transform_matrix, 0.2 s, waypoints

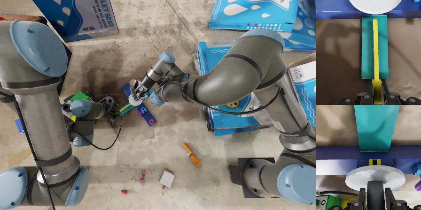R 425 126 76, -41 58 -71, -81 -58 0, 30. L 335 248 37, 19 -24 -95, -81 -59 -1, 13. Camera 75 7 945, 33 -1 -94, -1 -100 1
right matrix: 0.409 -0.813 -0.415 0.425 -0.574 -0.582 0.575 0.126 -0.709 0.003 -0.705 0.076; gripper: 0.030
left matrix: 0.560 -0.807 0.187 0.335 -0.772 -0.591 -0.236 0.248 0.301 -0.012 -0.954 0.037; gripper: 0.013

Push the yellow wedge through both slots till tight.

right matrix: 0.409 -0.813 -0.415 0.424 -0.574 -0.582 0.575 0.125 -0.709 0.003 -0.705 0.078; gripper: 0.040
left matrix: 0.561 -0.807 0.186 0.335 -0.772 -0.591 -0.236 0.248 0.300 -0.011 -0.954 0.037; gripper: 0.000
